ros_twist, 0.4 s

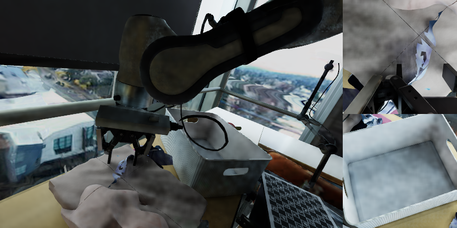R 656 315 108, 0 0 -100, 64 77 0, 60. Camera 376 561 408, 53 -77 -35, -74 -62 25

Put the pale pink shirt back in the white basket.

twist: {linear: {x: 0.001, y: 0.000, z: 0.080}, angular: {x: 0.00, y: 0.01, z: -0.01}}
gripper: {position: 0.060}
